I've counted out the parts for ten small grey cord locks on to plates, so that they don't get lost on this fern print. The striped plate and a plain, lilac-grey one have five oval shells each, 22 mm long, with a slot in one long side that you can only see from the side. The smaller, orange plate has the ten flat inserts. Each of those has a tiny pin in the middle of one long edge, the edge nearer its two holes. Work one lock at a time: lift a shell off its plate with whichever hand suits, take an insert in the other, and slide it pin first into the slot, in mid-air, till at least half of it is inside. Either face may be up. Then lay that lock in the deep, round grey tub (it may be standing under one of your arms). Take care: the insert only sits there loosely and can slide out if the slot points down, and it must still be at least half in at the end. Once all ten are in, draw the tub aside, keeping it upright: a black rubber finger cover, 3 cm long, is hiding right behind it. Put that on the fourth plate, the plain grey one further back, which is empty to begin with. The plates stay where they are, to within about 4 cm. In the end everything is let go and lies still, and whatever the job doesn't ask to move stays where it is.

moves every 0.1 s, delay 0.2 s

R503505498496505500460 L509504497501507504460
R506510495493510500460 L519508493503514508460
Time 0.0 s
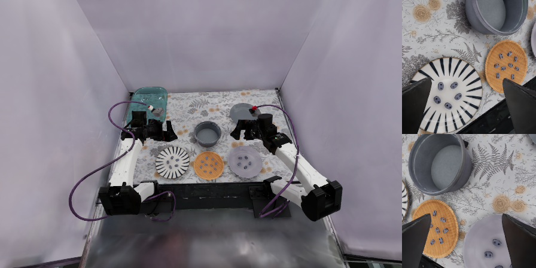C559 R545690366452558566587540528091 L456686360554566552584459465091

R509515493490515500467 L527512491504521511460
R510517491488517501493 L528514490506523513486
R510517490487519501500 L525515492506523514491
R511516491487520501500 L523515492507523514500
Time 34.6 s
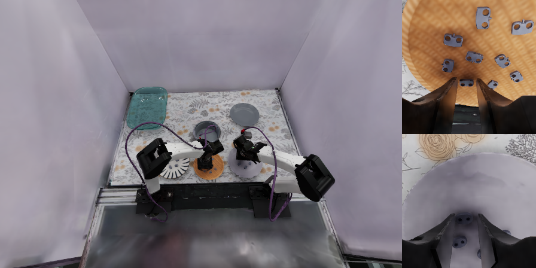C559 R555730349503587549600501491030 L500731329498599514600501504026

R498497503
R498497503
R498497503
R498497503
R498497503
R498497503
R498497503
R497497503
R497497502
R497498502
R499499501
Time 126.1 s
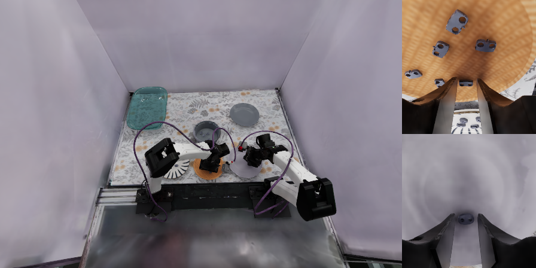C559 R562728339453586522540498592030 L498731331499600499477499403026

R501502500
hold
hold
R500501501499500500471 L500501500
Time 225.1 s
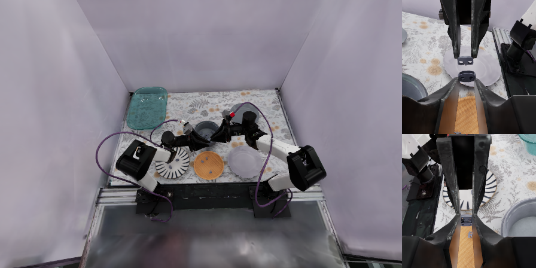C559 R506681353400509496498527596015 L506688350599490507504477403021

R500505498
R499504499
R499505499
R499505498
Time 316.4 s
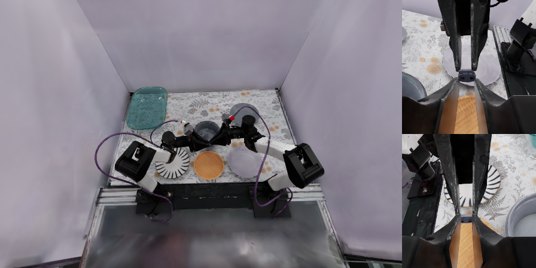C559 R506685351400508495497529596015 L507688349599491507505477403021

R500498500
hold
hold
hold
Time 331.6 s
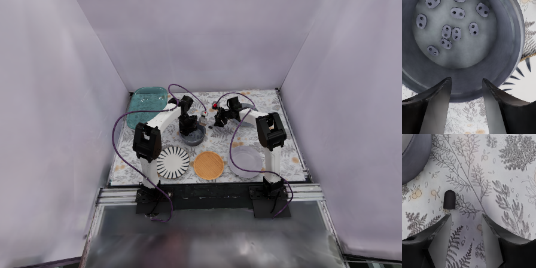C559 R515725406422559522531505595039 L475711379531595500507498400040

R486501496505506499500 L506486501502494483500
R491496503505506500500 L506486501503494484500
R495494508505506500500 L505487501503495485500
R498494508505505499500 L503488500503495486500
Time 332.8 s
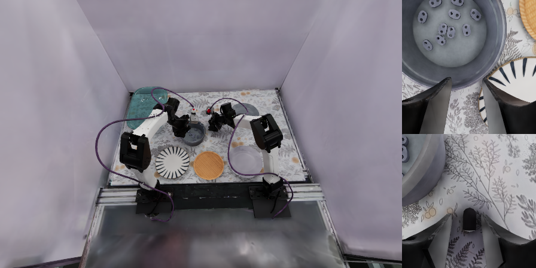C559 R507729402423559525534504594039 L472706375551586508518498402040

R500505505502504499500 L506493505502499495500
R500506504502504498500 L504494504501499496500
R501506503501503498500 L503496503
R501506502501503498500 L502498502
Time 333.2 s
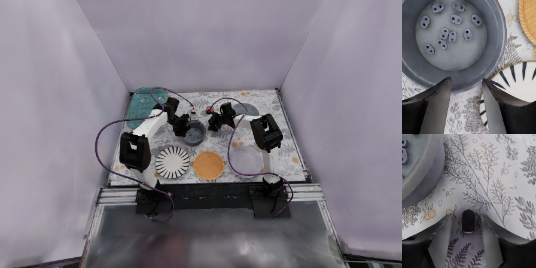C559 R507729403423558526534503594039 L473705376554584509519498402040

R501506501
R501504501
hold
hold
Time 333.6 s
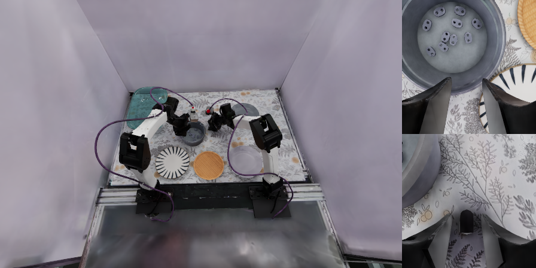C559 R507730403424559529536501593039 L474705376556582509520498402040

hold
hold
hold
hold
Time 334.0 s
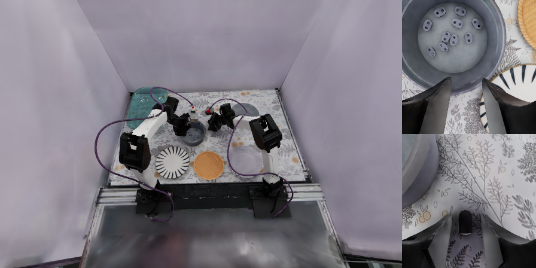C559 R507731403425559530537501593039 L474704376556582509520498402040

L499502499
L499502499
R500500499499499500462 L499502499
R500500499499499500462 L499502499
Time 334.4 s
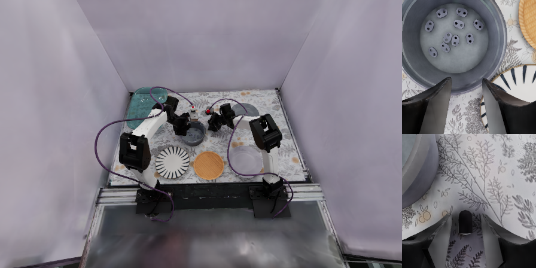C559 R507731403425559530537501593039 L474704376556582510520498402040

R500500499499499500476 L499502499
R500500499499499500485 L499502499
R500500499499499500485 L499502499
R500500499499499500485 L499502499
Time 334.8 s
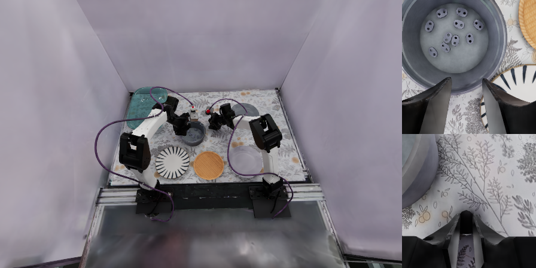C559 R507731404425559530537501593016 L474704376556582510520498402040

R511481499499503500490 L499502499
R522462499499506500490 L499502499
R534456503499509500490 L499502499
R543450509501511501490
R548452516504512501490
R549465517503512501490
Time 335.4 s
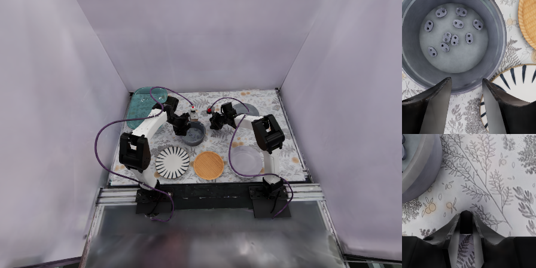C559 R511726402426561529539503592016 L474704376556582510520498402040

R548475516502511501490
R547479516502511501490
R548479517503510501490
R547476519504510501490
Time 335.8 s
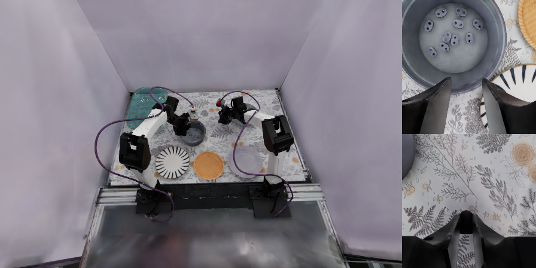C559 R523719408430560537549503587016 L474704376556582510520498402040

R545473520505509501490
R531472516507506501490
R530470519508505501490
R532469523509505501490
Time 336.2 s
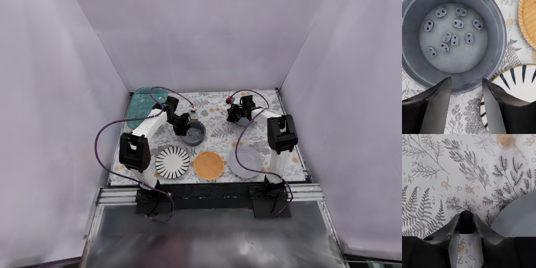C559 R537721412435563543559506581016 L474704376556582510520498402040

R540468528510507501490
R534471524509506501490
R534481523508506500490
R532490522507506500490
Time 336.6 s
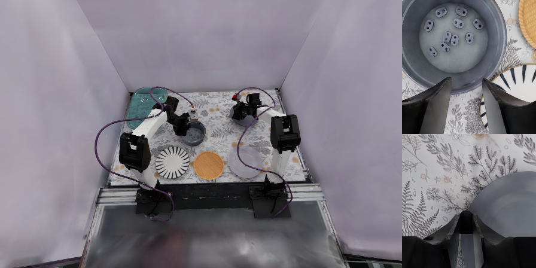C559 R547719416438563547564506576016 L474704376556582510520498402040

R536495525507507500490
R537504526506507500490
R532506525507507500490
R523501523508505500490
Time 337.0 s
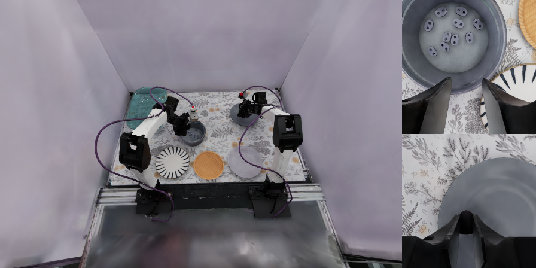C559 R556719420442562552570506571016 L474704376556583510520498402040

R515498521509503499490
R512496520510503499490
R511497518509503499490
R510496516508503499490
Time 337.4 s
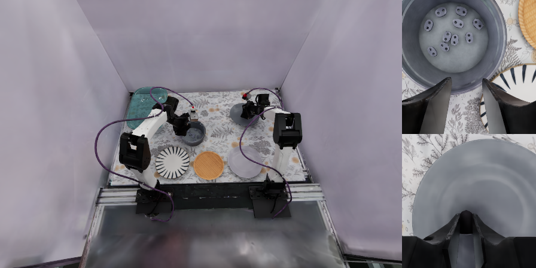C559 R563725423445563554574507567016 L474704376556583510520498402040

R510497513507503499490
R510498512507503499490
R510499511506503499490
R510501509505503499490
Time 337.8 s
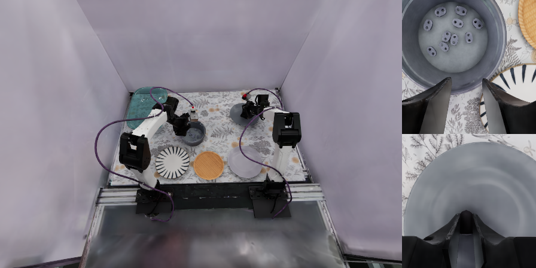C559 R563727425445562556574505567016 L474704376556583509520498402040

R510503507504503499490
R509502507504503499490
R509502506505503499490
R509500506505503499490
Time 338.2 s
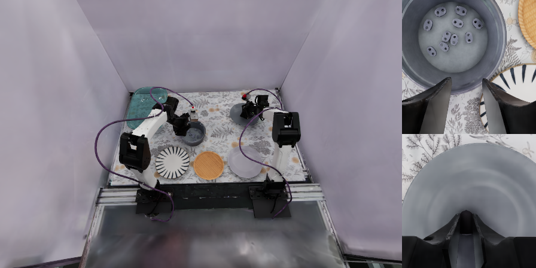C559 R563728426445561557574504567016 L474704376556583509520498402040

R510499505504503499490
R509497506504503499490
R509497506504503499490
R509497506504503499490
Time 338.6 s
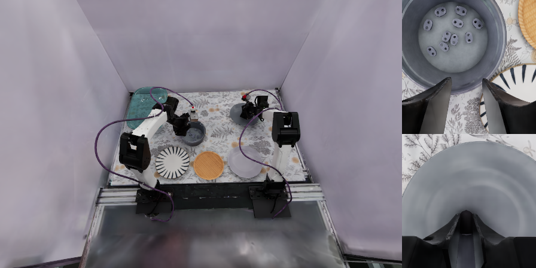C559 R563729426445561557574504567016 L474704376556583509520498402040

R509497506504503499490
R509497505503502499490
R507498503
R504498502
hold
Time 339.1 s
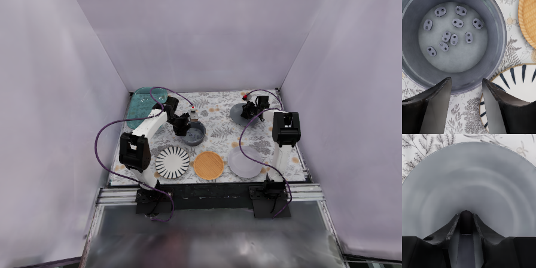C559 R565729427446560559575502566016 L474704376556583509520498402040

hold
hold
hold
R499499499500500500523
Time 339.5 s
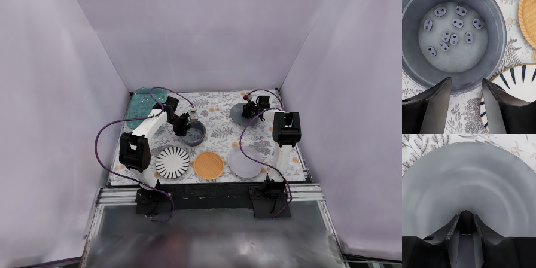C559 R566728428447559560575501566016 L474704376556583509520498402040

R499499499500500500523
R499499499500500500521
R499498500
R503482496
R507467491
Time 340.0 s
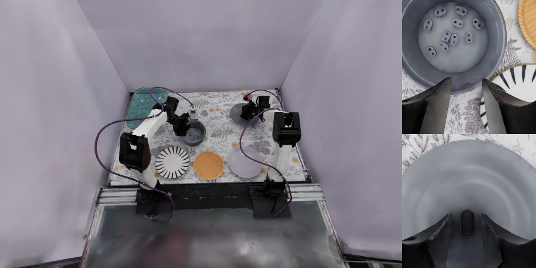C559 R566729428447559560576501566038 L474704376556583509520498402040

R513454483
R519443478
R523442472
R523450467
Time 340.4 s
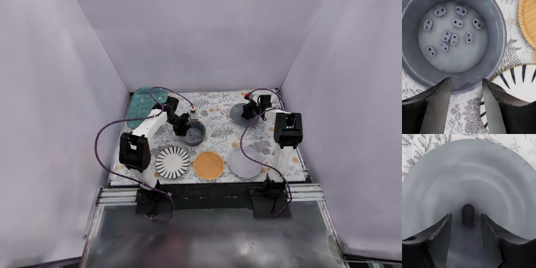C559 R568723426448560561576502564038 L474704376556583509520498402040

R513471471498496502500
R503488479497496502500
R496498486497495502500
R493501489497496502500
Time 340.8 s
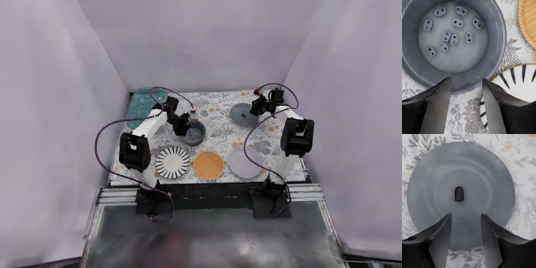C559 R577708420450558564578498562038 L474704376556583509520498402040

R494498492498496502500
R494497493499496502500
R495497494499497501500
R497496497
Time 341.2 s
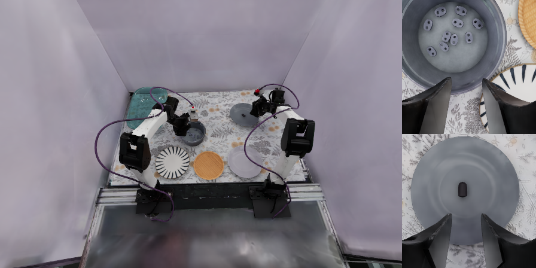C559 R576709419449559562577500563038 L474704376556583509520498402040

R498495498
R499494500
R499494501
R500496502
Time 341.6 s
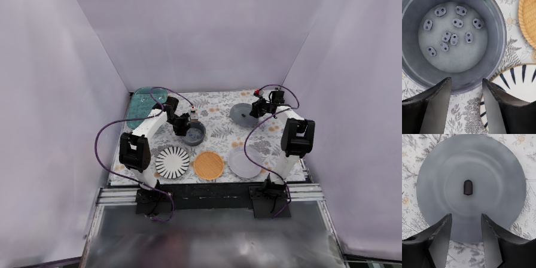C559 R575710417447560560576502565038 L474704376556583509520498402040

R500498502
hold
hold
hold
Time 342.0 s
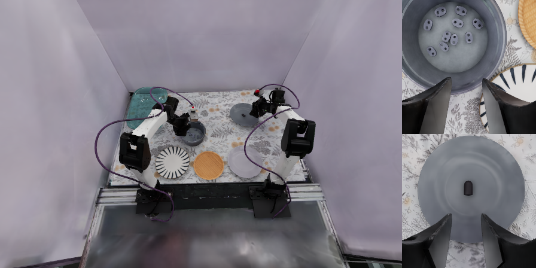C559 R575708417447559560576502565038 L474704376556583509520498402040

hold
hold
hold
hold
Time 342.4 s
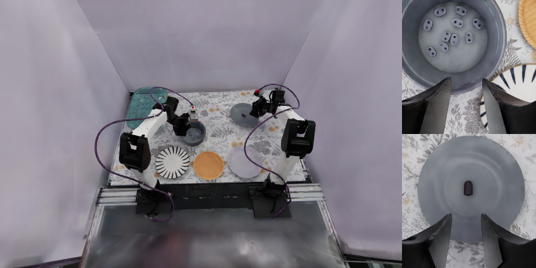C559 R575708417447559560576502565038 L474704376556583509520498402040

hold
hold
hold
hold
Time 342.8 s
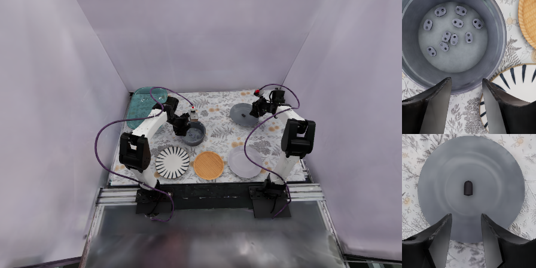C559 R575708417447559560576502565038 L474704376556583509520498402040

hold
hold
hold
hold
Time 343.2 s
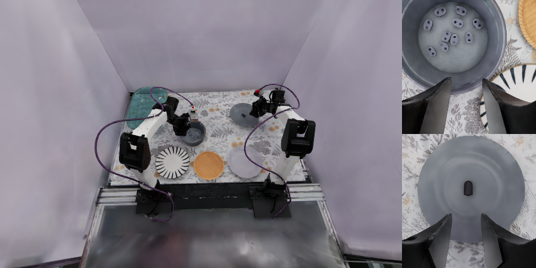C559 R575708417447559560576502565038 L474704376556583509520498402040

done
